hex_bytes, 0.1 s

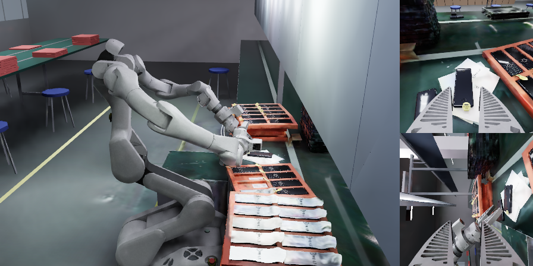R 216 598 1671, 28 1 96, -1 100 -1, 63. L 265 737 1857, 69 69 -21, -28 -1 -96, 62. Base. Camera 815, 0 34 94, 100 0 0

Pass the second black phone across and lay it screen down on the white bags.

80080080080080080075285182B77B800800800781800800800
